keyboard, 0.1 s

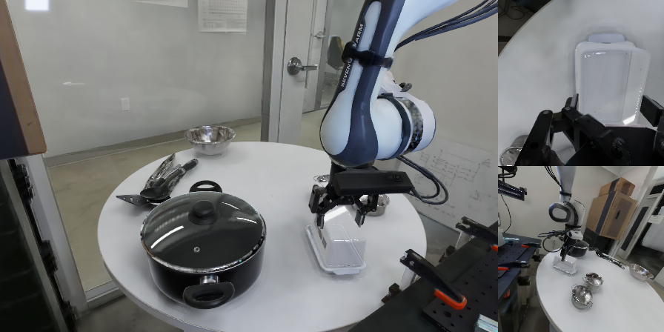R 212 426 563, 0 100 0, -100 0 -8, 78. Camera 504, 1 44 90, 100 -2 0

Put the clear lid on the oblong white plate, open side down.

> x40
